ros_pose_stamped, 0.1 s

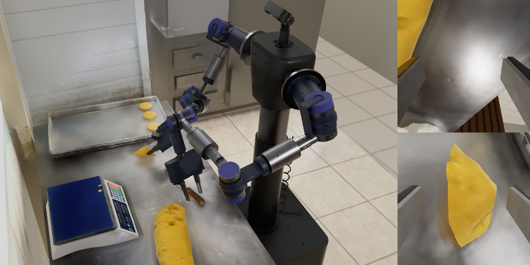R 514 -204 59, 67 -31 -68, -25 -95 19, 62. L 447 273 140, -14 40 -90, -93 -36 -1, 58. Camera 864 1473 1310, -28 -78 -56, -94 34 0
right_pose: {position: {x: 0.5141, y: -0.2036, z: 0.0594}, orientation: {x: 0.913, y: -0.077, z: 0.376, w: 0.139}}
right_gripper: {position: 0.0619}
left_pose: {position: {x: 0.4470, y: 0.2730, z: 0.1400}, orientation: {x: -0.804, y: 0.553, z: 0.178, w: 0.129}}
left_gripper: {position: 0.0580}

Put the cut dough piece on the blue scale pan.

right_pose: {position: {x: 0.5173, y: -0.2057, z: 0.0555}, orientation: {x: 0.913, y: -0.077, z: 0.375, w: 0.139}}
right_gripper: {position: 0.0600}
left_pose: {position: {x: 0.4470, y: 0.2729, z: 0.1400}, orientation: {x: -0.804, y: 0.553, z: 0.178, w: 0.128}}
left_gripper: {position: 0.0578}
